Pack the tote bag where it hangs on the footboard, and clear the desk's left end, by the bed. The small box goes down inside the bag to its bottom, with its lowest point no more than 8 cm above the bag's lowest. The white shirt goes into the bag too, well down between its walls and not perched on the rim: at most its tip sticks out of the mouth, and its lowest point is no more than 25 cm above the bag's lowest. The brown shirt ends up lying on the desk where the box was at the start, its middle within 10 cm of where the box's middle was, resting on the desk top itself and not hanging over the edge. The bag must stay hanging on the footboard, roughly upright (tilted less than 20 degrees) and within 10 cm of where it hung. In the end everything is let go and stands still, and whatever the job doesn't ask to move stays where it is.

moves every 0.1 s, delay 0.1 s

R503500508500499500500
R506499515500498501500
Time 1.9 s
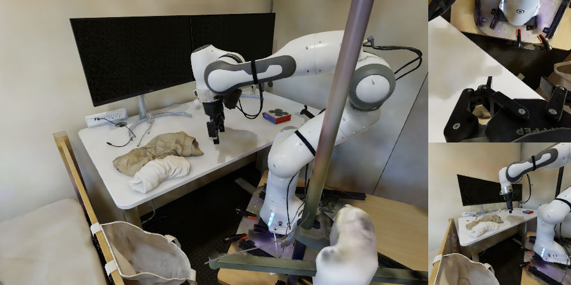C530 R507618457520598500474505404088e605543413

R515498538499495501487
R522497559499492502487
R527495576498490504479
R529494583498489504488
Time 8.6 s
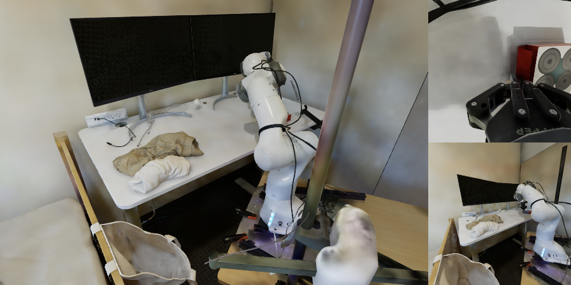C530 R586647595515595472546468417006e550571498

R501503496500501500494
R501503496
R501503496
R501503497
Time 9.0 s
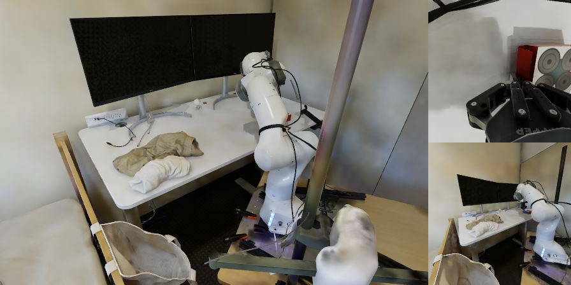C530 R586647594516595473546469417006e549570497

R501503497
R501503497
R501503497
R501503497
R501503497
R501503497
R501503497
R501503497
R501503497
R501499496
R501494495
R503480493
R504466491
R503453489
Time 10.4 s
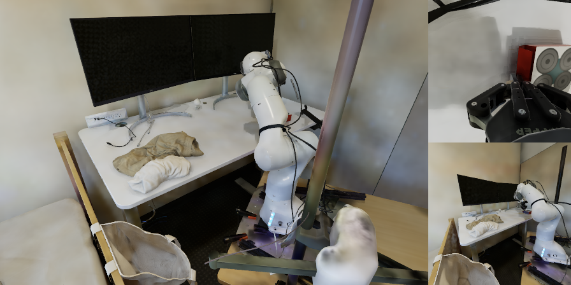C530 R587645594516595473545469417004e549568496

R502443487
R495437484502502503496
R488434482505504503496
R475433476509507505496
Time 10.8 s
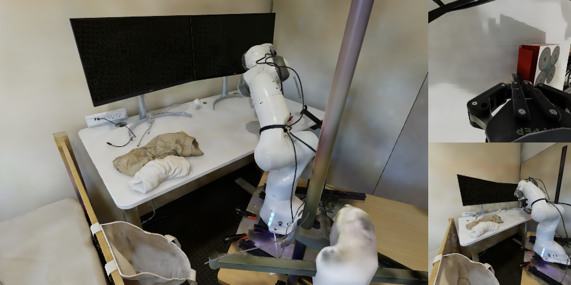C530 R587631591515596475546471416004e550561491

R462434468512510506496
R454438464515511508497
R452441463516512509497
R458450464515511509498
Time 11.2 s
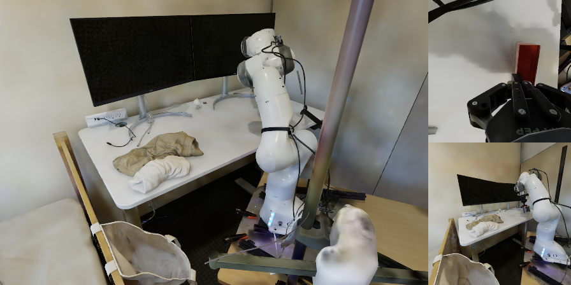C530 R577613585510599487540485410003e551548476

R465458468513510509498
R476469475510508507498
R484477482507507506498
R493484489505506504498
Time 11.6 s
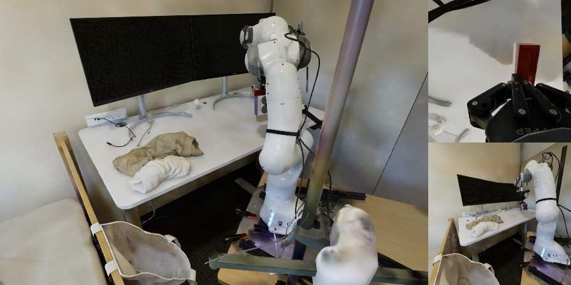C530 R567604577502600497536497407003e556538460

R499488495503505502498
R503490499502504501498
R504489501502504500498
R504488503502504500498
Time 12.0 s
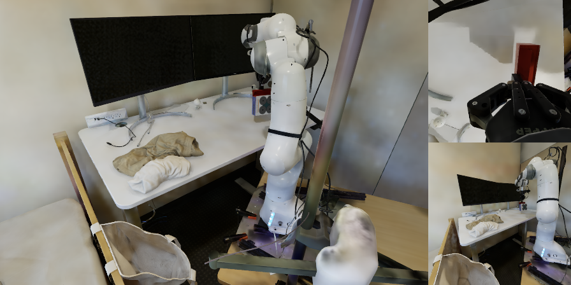C530 R566604575500600498535498406003e559536456

R504487503502504500498
R504487502502503500498
R504489502
R502492502
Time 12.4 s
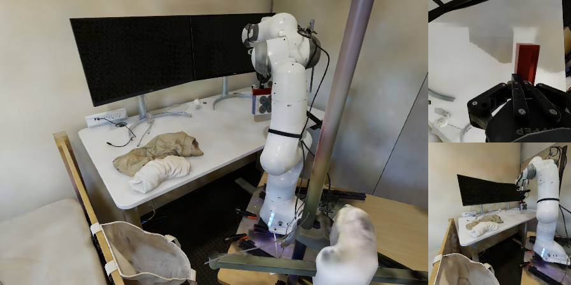C530 R567602575499600500532500405002e560536456

R501495502
hold
hold
hold
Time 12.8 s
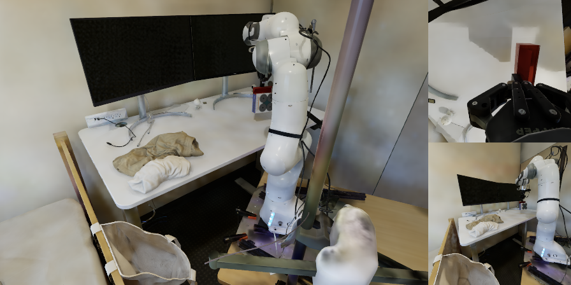C530 R567600575499600501532501405002e560535455

hold
hold
hold
hold
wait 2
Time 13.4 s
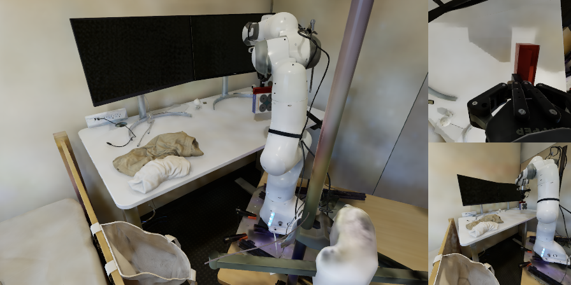C530 R567601575500600500532500405002e560536456

hold
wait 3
R492499495
R484498490500501500498
R461494475500502500498
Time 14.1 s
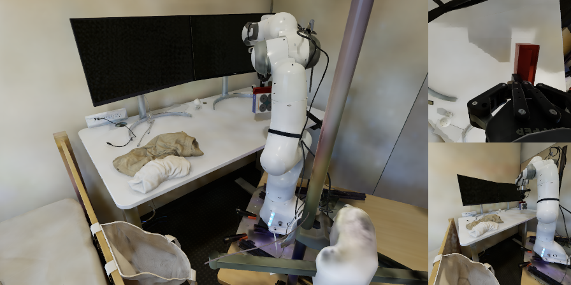C530 R567601575501600500531499405002e560535455

R439491461500504501498
R421488448501504503498
R414487439501505504498
R414487435502505505498
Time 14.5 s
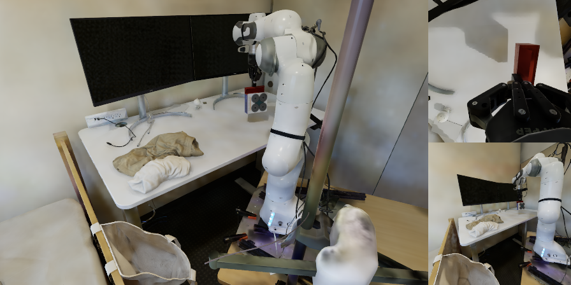C530 R548597566504600499526498404002e564533448

R416488433502505505498
R418490434502505504498
R419491435502505503498
R420492436502505502498
